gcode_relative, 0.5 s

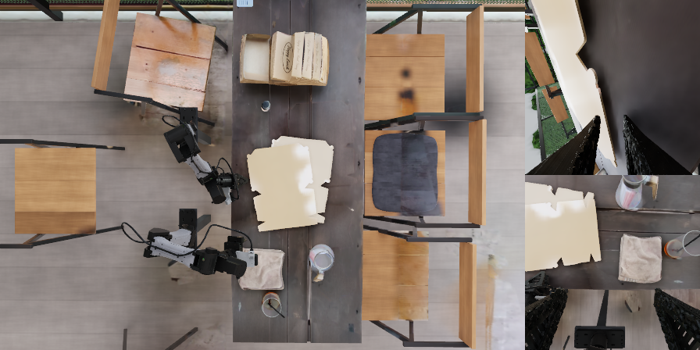R 267 -268 315, 46 1 -89, 1 -100 -1, 94. L 253 6 22, 77 3 -63, -63 9 -77, 27. Camera 352 33 2029, -1 0 -100, 100 1 -1

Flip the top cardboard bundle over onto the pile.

T2 G91 G1 X25.4 Y3.6 Z9.5 A-2.1 B-1.1 C4.2 S27.6
